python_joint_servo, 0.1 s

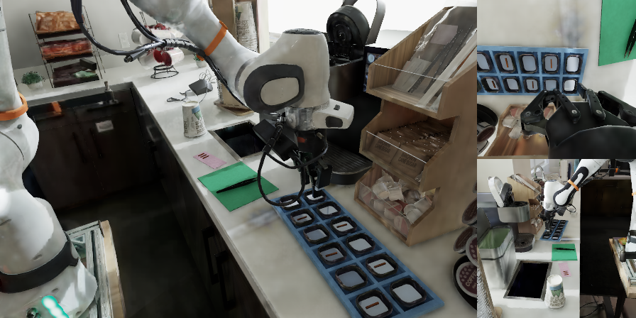R joints -11 14 3 -126 0 146 -1, 568 -84 52, 9 -1 -100, 14 99 1, 50. Camera 193 -551 468, 34 80 -49, 89 -44 -9
arm.servo_j([-0.197, 0.240, 0.047, -2.207, -0.007, 2.544, -0.024])
arm.gripper.move(0.050)

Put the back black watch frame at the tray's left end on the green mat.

arm.servo_j([-0.180, 0.281, 0.046, -2.177, -0.023, 2.566, 0.004])
